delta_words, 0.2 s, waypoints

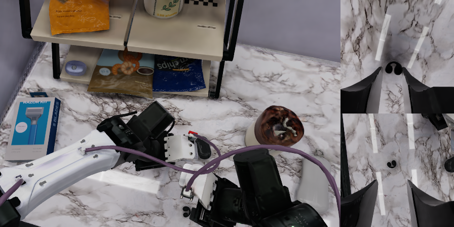R 71 627 56, -66 72 19, 30 3 95, 46. L -44 740 180, 38 92 5, 8 2 -100, 27. Camera 777, 0 92 39, 100 0 0

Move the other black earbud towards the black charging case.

R right 0 open 1 L right 11 down 9 near 5 tipnear 1 cw 2 tipright 3 close 6
